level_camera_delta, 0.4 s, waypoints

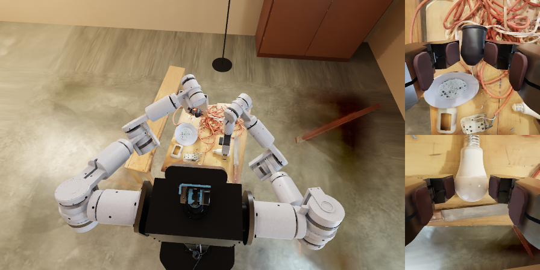R 160 1237 596, 6 99 8, 20 -9 97, 63. L -17 1143 819, 8 96 28, 97 -1 -24, 35. Camera 1273, 1 86 50, 100 -1 0

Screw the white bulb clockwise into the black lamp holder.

R501501500501500504516 L500500500500500500499
